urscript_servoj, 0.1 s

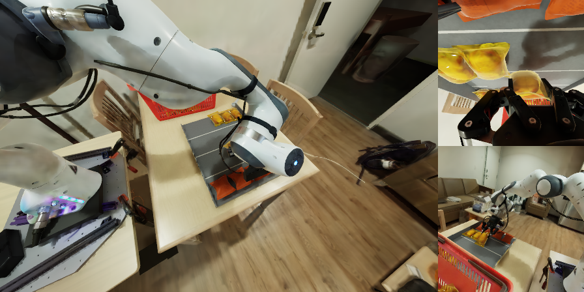R joints -20 53 -7 -84 51 107 -138, 634 -123 68, 6 72 -69, -100 9 1, 52. Camera 385 -421 575, 29 53 -80, 88 -48 -1
servoj([-0.3486, 0.9229, -0.1221, -1.4663, 0.8979, 1.8639, -2.4081])
rq_move(104)

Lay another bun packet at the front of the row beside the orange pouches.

servoj([-0.3499, 0.9036, -0.1218, -1.4782, 0.8953, 1.8614, -2.4044])
